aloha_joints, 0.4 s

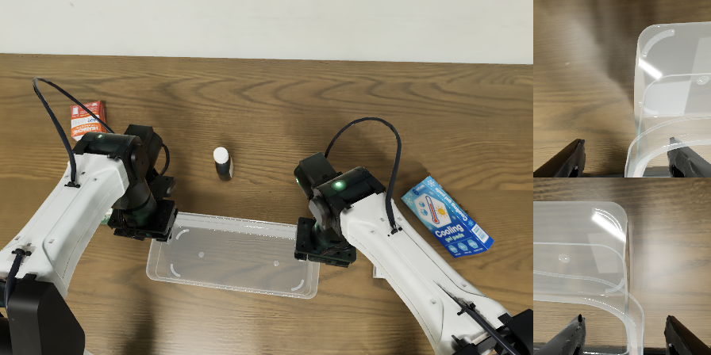R joints 28 104 77 -71 -12 33, 245 -86 88, -24 11 -97, -13 -99 -8, 47. L joints -5 108 81 -78 2 2, 275 223 86, -29 -1 -96, -10 -99 4, 46. Camera 160 4 765, 34 1 -94, 3 -100 0
[-0.094, 1.888, 1.406, -1.369, 0.041, 0.037, 0.49, 0.485, 1.817, 1.336, -1.240, -0.202, 0.568, 0.50]

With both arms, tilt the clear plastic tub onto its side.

[-0.095, 1.900, 1.354, -1.326, 0.059, 0.015, 0.41, 0.485, 1.825, 1.279, -1.192, -0.182, 0.543, 0.42]
